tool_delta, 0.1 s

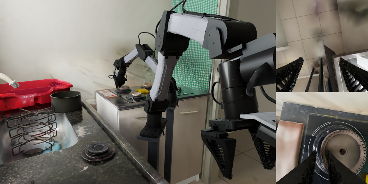R -171 328 1557, -27 88 39, 81 0 58, 28. L 201 212 298, 9 95 -31, -96 0 -29, 93. Camera 348, 0 23 97, 100 0 0

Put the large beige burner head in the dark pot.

R500500500500500500499 L500500500500500500501
